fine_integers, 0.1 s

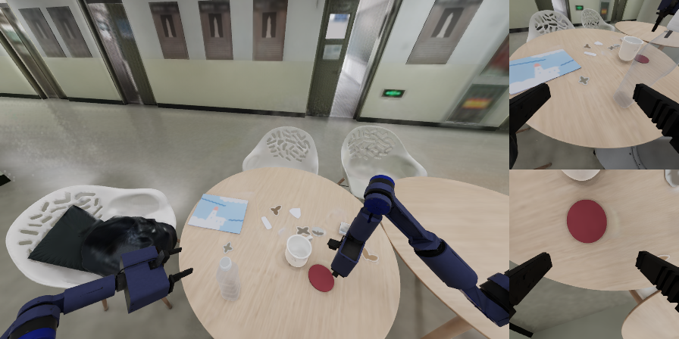R 389 -282 137, -1 0 -100, 76 -66 0, 82. L 382 224 169, 55 -70 -46, -76 -65 8, 82. Base. Camera 127 -1 725, 79 0 -61, 0 -100 0
38869,-28174,13725,28579,13039,-110,8200,38160,22404,16918,21410,-9272,12403,8183,0,0,0

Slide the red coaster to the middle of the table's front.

38880,-28157,13728,28584,13038,-87,8200,38160,22407,16908,21424,-9276,12394,8185,707,-165,25
